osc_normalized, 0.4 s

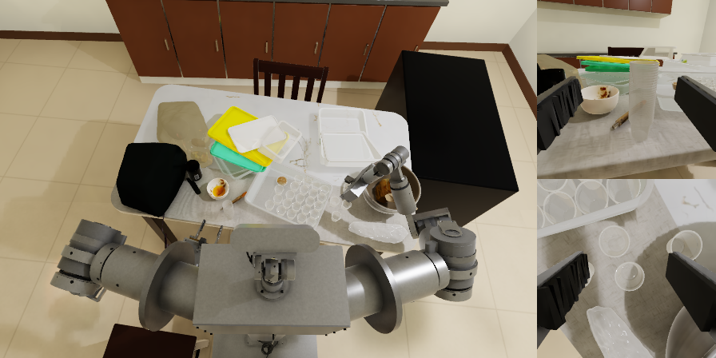R 437 -344 135, 15 21 -97, 77 -64 -2, 57. L 269 233 129, 95 -30 6, -31 -95 1, 72. Camera -197 24 1382, 48 -1 -87, 1 -100 2

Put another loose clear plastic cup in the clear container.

[0.017, 0.163, -0.251, 0.044, -0.062, 0.242, -0.16, 0.002, 0.002, 0.000, 0.000, 0.000, 0.000, -0.48]
